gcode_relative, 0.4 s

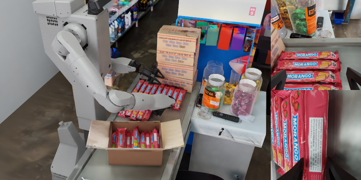R 431 49 31, -65 27 -71, 73 0 -68, 36. L 449 249 167, 93 1 -37, 1 -100 -1, 89. Camera 881 -1517 1321, -28 78 -56, 94 34 0

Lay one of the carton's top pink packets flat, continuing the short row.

T1 G91 G1 X29.3 Y-4.2 Z21.3 A0.6 B-2.4 C-0.5 S44.1
T2 G91 G1 X0.0 Y0.0 Z0.0 A0.0 B0.0 C0.0 S89.2
